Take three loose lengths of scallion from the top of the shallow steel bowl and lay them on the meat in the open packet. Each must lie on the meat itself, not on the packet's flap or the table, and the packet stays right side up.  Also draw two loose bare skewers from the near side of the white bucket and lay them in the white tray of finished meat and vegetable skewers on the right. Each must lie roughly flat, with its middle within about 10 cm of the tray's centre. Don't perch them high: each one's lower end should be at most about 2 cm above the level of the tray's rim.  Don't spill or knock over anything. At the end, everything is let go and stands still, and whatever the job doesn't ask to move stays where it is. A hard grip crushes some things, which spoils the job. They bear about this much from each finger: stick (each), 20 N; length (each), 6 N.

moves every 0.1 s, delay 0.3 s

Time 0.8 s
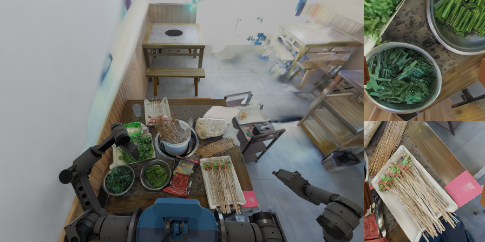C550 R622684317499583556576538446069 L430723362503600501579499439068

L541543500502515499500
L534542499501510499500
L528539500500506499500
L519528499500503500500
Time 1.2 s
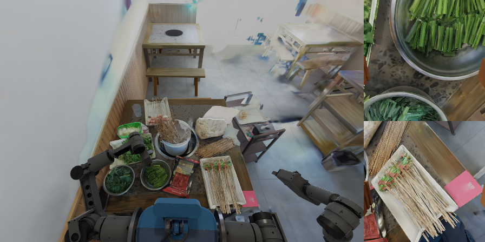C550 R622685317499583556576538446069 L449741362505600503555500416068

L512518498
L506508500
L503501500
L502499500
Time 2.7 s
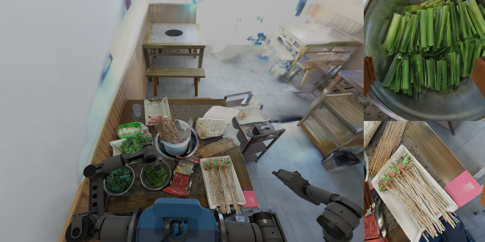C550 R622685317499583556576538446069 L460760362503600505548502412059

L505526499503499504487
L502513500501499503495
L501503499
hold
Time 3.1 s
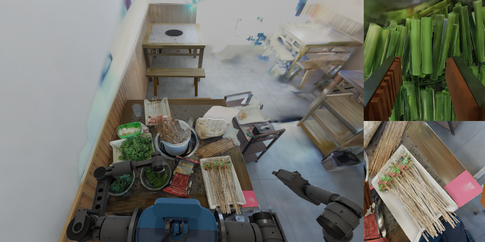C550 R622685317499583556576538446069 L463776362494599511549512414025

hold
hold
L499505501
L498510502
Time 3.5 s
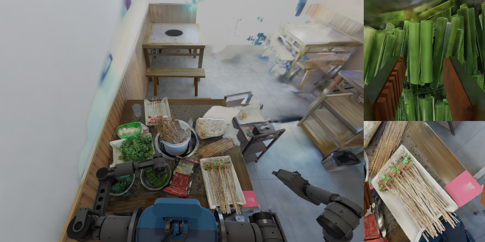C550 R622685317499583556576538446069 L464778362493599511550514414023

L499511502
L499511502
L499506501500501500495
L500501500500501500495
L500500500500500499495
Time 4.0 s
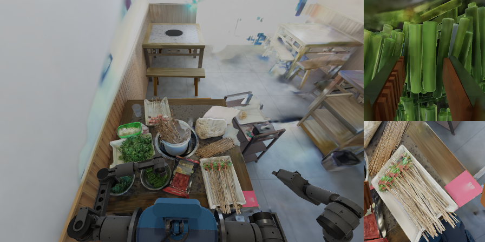C550 R622685317499583556576538446069 L463781363492599512550514414023

L500500501500500499495
L500500501500500500495
L500500500500500500495
L500500500500500500495
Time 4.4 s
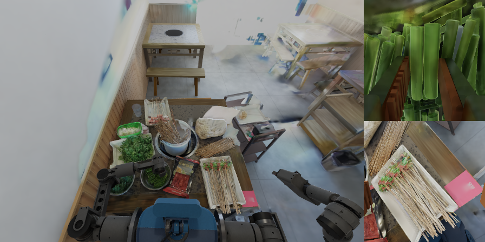C550 R622685317499583556576538446069 L463782363493599512549514414017

hold
hold
hold
hold
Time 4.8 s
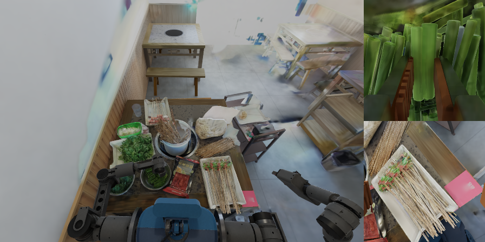C550 R622685317499583556576538446069 L463782363493599512549514414012

L500499500
L500498499
L501494499
L501490499
L500490499
L500490499
L500494499
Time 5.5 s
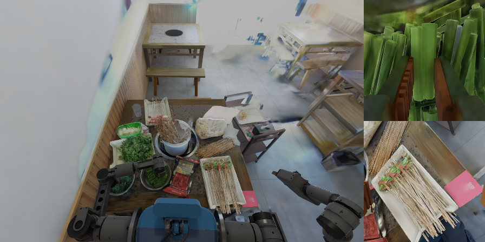C550 R622685317499583556576538446069 L463781363493599511549513414012

L500499500
hold
hold
L503491499
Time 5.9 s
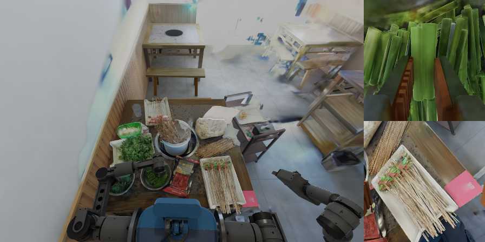C550 R622685317499583556576538446069 L463778363493599512549514414012

L505483497
L513479493500494499500
L521476489499488498500
L531485484497482497500
L539494480497475496500
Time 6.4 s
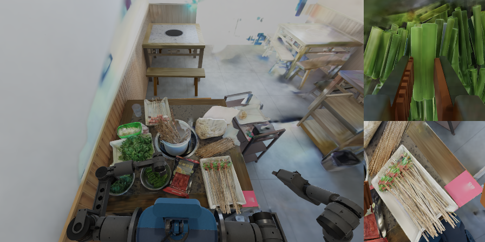C550 R622685317499583556576538446069 L465773361493599511551513415012

L542498477497474496500
L544500476496474496500
L539504479497477496500
L534508482497481497500
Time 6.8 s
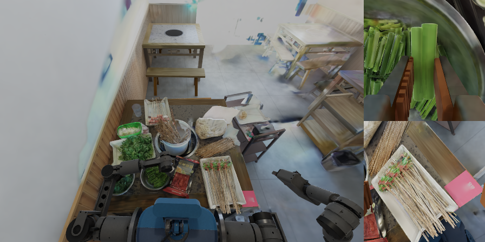C550 R622685317499583556576538446069 L479768354495600505577507436012

L522511489498489498500
L511514494
L504508498
L501502499
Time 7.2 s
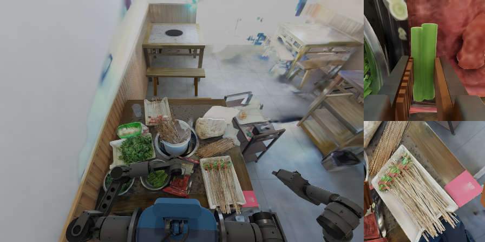C550 R622685317499583556576538446069 L494770345499600500593501464012

hold
hold
hold
L501508501
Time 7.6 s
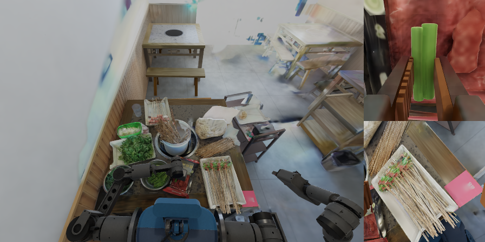C550 R622685317499583556576537446069 L496773344500600499594500465012

L502516501
L502517500
L502517499
L501509499500500500508
L500502499500500500508
hold
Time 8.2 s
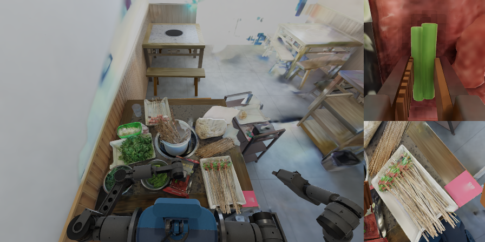C550 R622685317499583556576537446069 L496779344500600500594500466012

hold
hold
hold
hold
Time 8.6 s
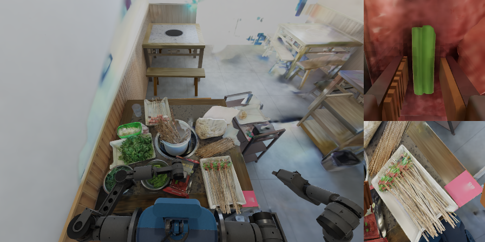C550 R622685317499583556576537446069 L496780344500600499594500466019

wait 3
L499490501
L497480501
L486474505500505500500
L475470508500509500500
L458480513500516500500
L445491517500523500500
L440497519500524500500
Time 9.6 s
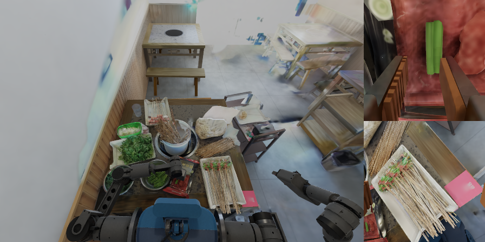C550 R622685317499583556576537446069 L493771345500600500592500461019

L439499520500525500500
L439500519500524500500
L440501518500523500500
L455510514500516500500
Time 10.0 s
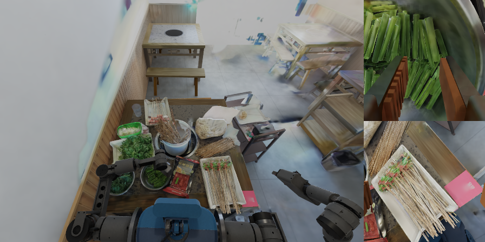C550 R622685317499583556576537446069 L470767353500600500572500430019

L469519510500508500500
L483520505500505500500
L491519502
L496510501
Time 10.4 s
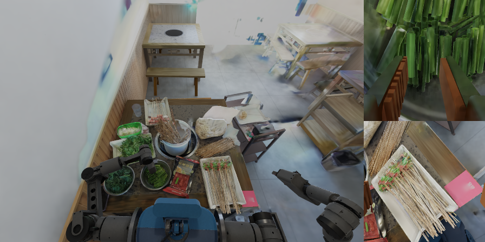C550 R622685317499583556576538446069 L448770361499600500548500412019

L499502500
hold
hold
L500506501
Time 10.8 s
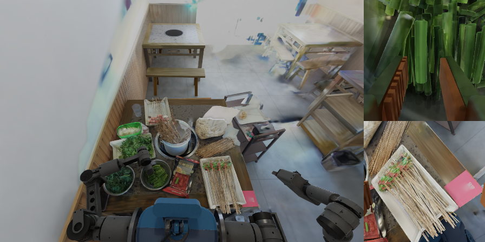C550 R622685317499583556576538446069 L445776362499600499546500411019

L500511501
L500513500
L500512501
L500507500500501500495
L500502500500501500495
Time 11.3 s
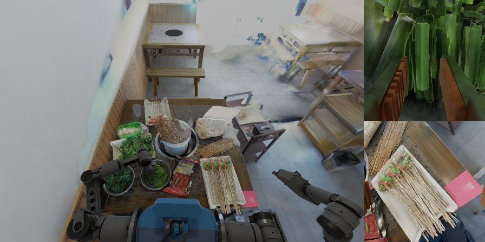C550 R622685317499583556576538446069 L445779362499600500545500411019

L500500500500500500495
L500500500500500500495
L500500500500500500495
L500500500500500500495
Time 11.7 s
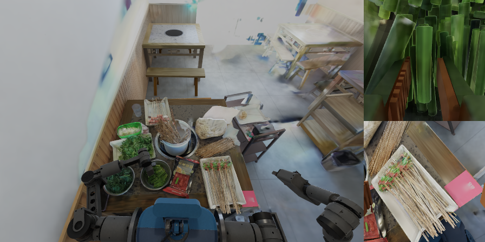C550 R622685317499583556576538446069 L445782362499600500545500411015

hold
hold
hold
hold
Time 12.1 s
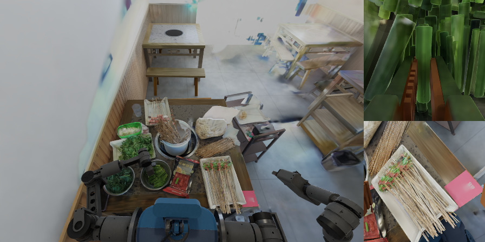C550 R622685317499583556576538446069 L445782362499600500545500411007

L500498500
L500497500
L500494500
L500491500
L500490500
L500490500
L500494500
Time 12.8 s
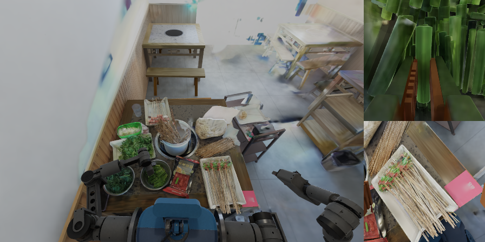C550 R622685317499583556576538446069 L445780362500600500545500411007

hold
hold
hold
L503492499
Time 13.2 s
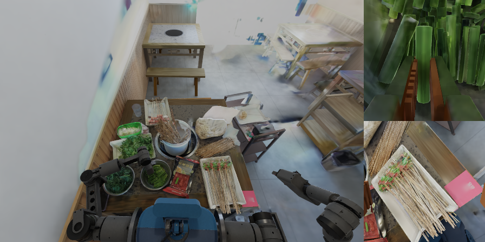C550 R622685317499583556576537446069 L445777362500600500545500411007

L505485498
L517481495500496499500
L528478492499492498500
L542487488499487498500
L553497485499483497500
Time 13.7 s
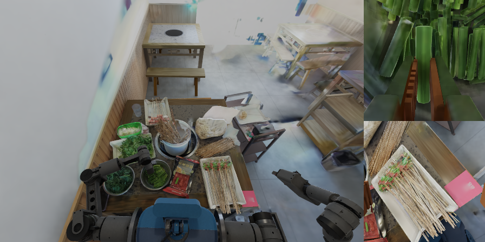C550 R622685317499583556576537446069 L447772361500600500546500411007

L557500483498483497500
L557500483498483497500
L558500481499483496500
L557500482499482497500
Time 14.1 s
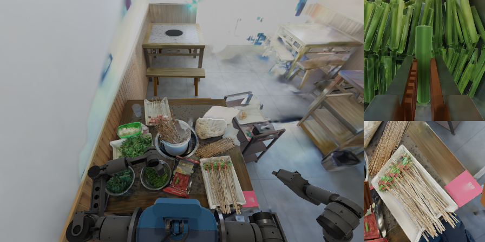C550 R622685317499583556576537446069 L469768354504600498568495427007

L557500483498482497500
L557500482498482496500
L548504484499486497500
L541508487499489498500
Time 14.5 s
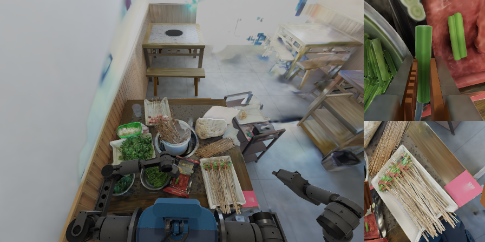C550 R622685317499583556576537446069 L490768347509600498584491447006

L525512492499494499500
L512514496
L505508498
hold
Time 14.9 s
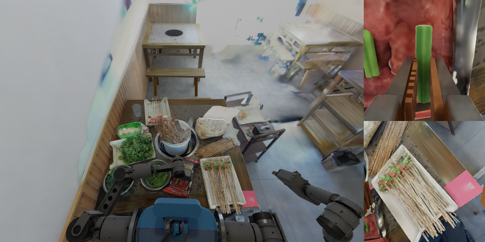C550 R622685317499583556576537446069 L510770341514599498593486465006

hold
hold
L500507501
L500514500
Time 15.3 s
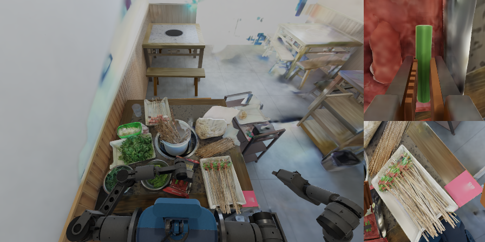C550 R622685317499583556576537446069 L512773340514599498593486466006

L499516499
L499515500
L500508500500499500506
L500502500500499500506
hold
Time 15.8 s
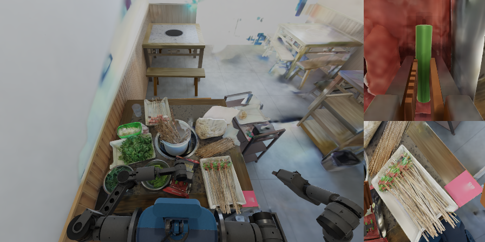C550 R622685317499583556576537446069 L512778340514599498593486466006

hold
hold
hold
hold
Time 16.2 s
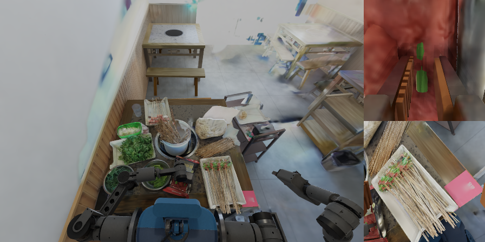C550 R622685317499583556576537446069 L512780340514599498593486466012

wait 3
L500491500
L500482500
L495469504504499500500
L491458509507498500500
L483453517512497500500
L477451523516496501500
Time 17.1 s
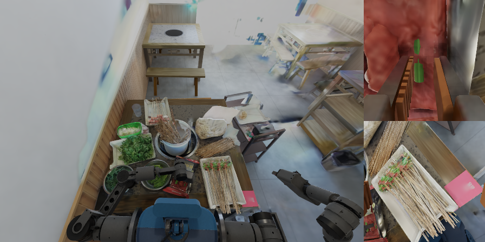C550 R622685317499583556576537446069 L511774340514599499593486466012

L475450525518495500500
L474451525518495500500
L474451526518496500500
L474451525519495499500
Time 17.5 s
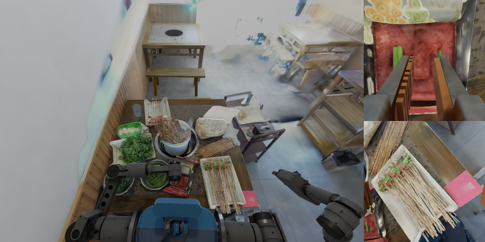C550 R622685317499583556576537446069 L504754348514597519595492470012

L474451525518495498500
L475450525518496498500
L480457530516496498506
L485464535513497499506
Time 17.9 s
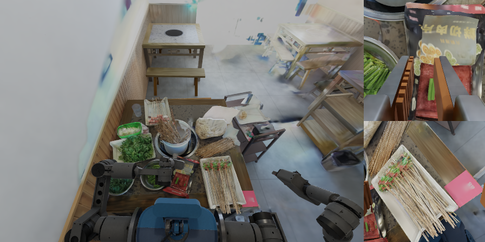C550 R622685317499583556576537446069 L493733359513588546597498475012

L494477539507498499518
L502488541503499500516
L503495531501499500509
L503497520500500499506
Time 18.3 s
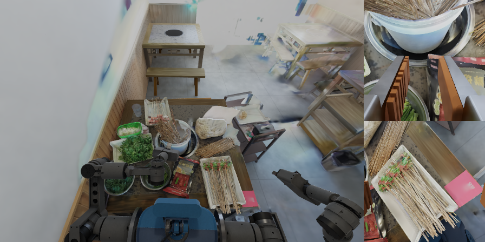C550 R622685317499583556576537446069 L486714376513575565598500481030

L502499510
L500500502
hold
hold
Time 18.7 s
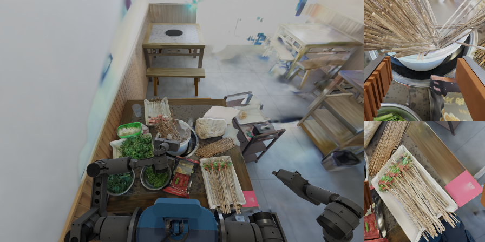C550 R622685317499583556576537446069 L487712385513574566598500481039

hold
L500507500501500500494
L500513501503499500494
L499520501505499500486
L498526501506500499487
L498521501504500499490
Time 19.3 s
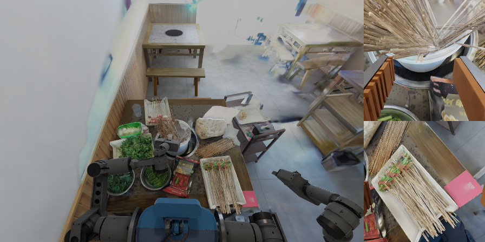C550 R622685317499583556576537446069 L488715386513573567598500481035

L498516500502500500492
L499508500
hold
hold
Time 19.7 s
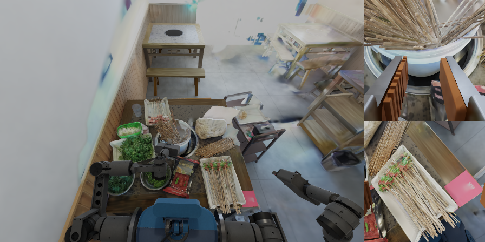C550 R622685317499583556576537446069 L487724386514569571598500481018

hold
L499502505
L498505510
L500508511
L502510511
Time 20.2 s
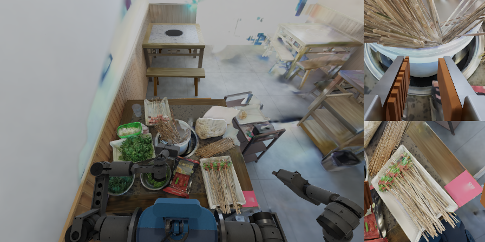C550 R622685317499583556576537446069 L487725386514568572598501481017

L501509510
L501508508
L501505504500500500495
L501501501500500500495
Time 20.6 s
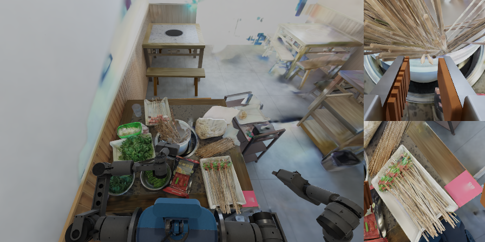C550 R622685317499583556576537446069 L487728391513568572598500481017

L501500500500500500495
L500500500500500500495
L500500500500500500495
L500500500500500500495
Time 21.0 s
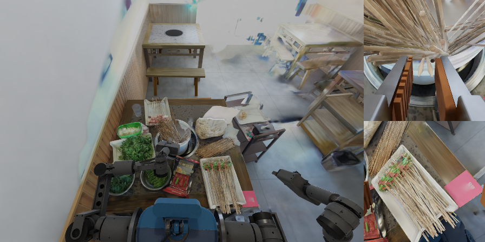C550 R622685317499583556576537446069 L487730392513568572598500481012

L500500500500500500495
hold
hold
hold
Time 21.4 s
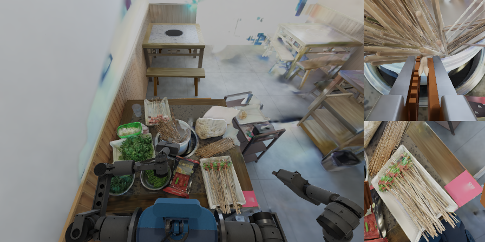C550 R622685317499583556576537446069 L487730392514568572598500481004

L499494497500500500507
L499488494
L499487494
L499488494
L499493497
L500499499
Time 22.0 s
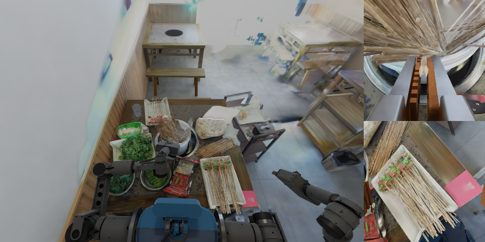C550 R622685317499583556576537446069 L487727391514568572598500481004

hold
hold
hold
hold
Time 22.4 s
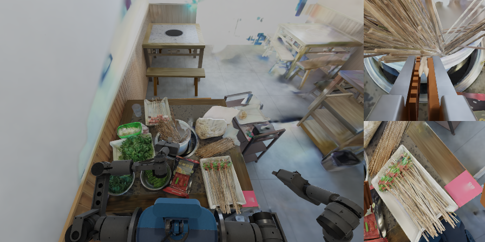C550 R622685317499583556576537446069 L487724390514568572598500481004

R490498504502497498500 L499491496
R481496508504495497500 L499482491
R466492514507491494500 L497467484501500500507
R453489520509487491500 L496455478
R446489522510485489500 L496448474
R442489523511484489500 L496445472
R441490521511483489500 L496444472
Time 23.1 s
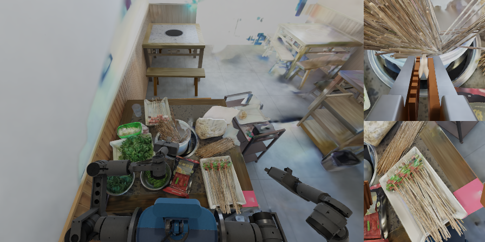C550 R611682322498578563583536458069 L486714384514568572598500481004

R440491519510483490500 L496443472
R439494517509482490500 L496445471
R438495516510481490500 L496445472
R437497514510481490500 L495462469498502498500
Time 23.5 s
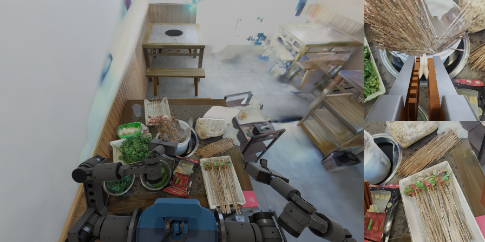C550 R583676334492566574596524489069 L483688371513568572598501481004

R437499513509481489500 L493480466497503497500
R437501510508481490500 L489493482490510493500
R437502507508480491500 L486501500483518489500
R437504504508479491500 L484503505482519487500
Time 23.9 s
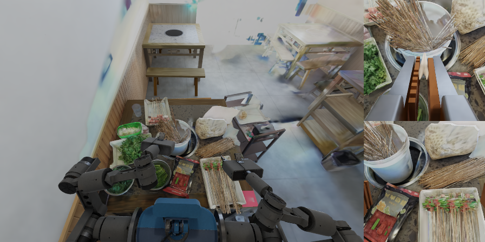C550 R559674340481558579598510516069 L481672360516569571598498479004

R436506502508479492500 L485502506483517487500
R436508500507478492500 L489502505487512490500
R436509498507478492500 L493501502491508494500
R437511499506480493500 L497501501496504497500
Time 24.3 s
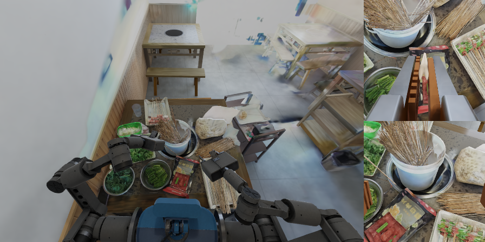C550 R528675344462552577586490549069 L474672358544579542586475456004

R438514501506480493500
R449519511504487496470
R458523521501494498470
R473520518500497498479
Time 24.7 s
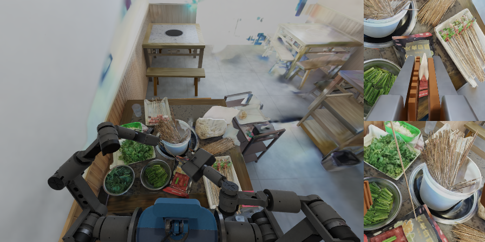C550 R504679345447550568567476570069 L472672359551580532581467452004

R484515513500499499485
R493507506499500500494
R498502501
hold
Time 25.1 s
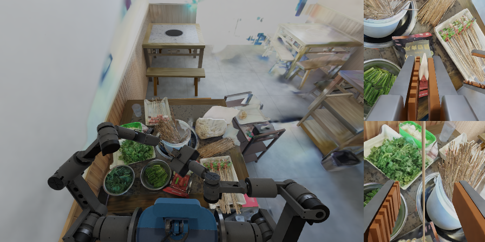C550 R489686353442550564559472575031 L472672359551579532581467452004

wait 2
R495504504
R491507508
R487512512
R484515515
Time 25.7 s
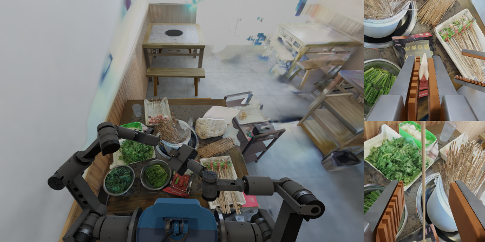C550 R487687354442551564559472575028 L472672359551579532581467452004

R486512512
R490509508
R495505504500499500495
R499502500500499500495
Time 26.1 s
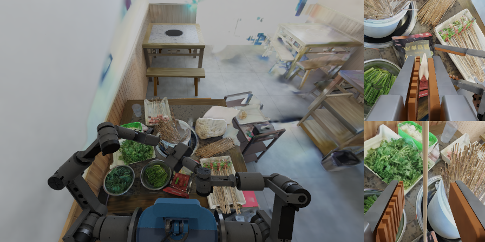C550 R482692360442551564559472576028 L472672359551579532581467452004

R500500500500500500495
R500500500500500500495
R500500500500500500495
R500500500500500500495
